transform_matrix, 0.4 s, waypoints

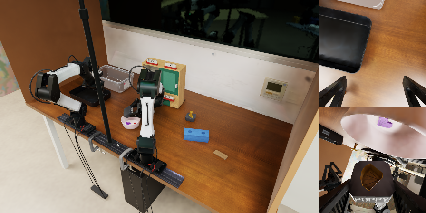R 200 14 112, -43 79 -43, -74 -58 -34, 60. L 211 305 162, 48 13 -87, 26 -97 0, 81. Camera -598 -742 901, 67 47 -57, 57 -82 -1
right matrix: 0.521 -0.737 -0.431 0.200 -0.167 -0.583 0.795 0.014 -0.837 -0.343 -0.427 0.112; gripper: 0.060
left matrix: 0.837 0.262 0.481 0.211 0.226 -0.965 0.133 0.305 0.499 -0.003 -0.867 0.162; gripper: 0.081

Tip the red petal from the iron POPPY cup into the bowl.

right matrix: 0.495 -0.752 -0.434 0.200 -0.133 -0.560 0.818 0.017 -0.858 -0.347 -0.377 0.119; gripper: 0.019
left matrix: 0.836 0.262 0.483 0.211 0.226 -0.965 0.133 0.305 0.501 -0.002 -0.866 0.162
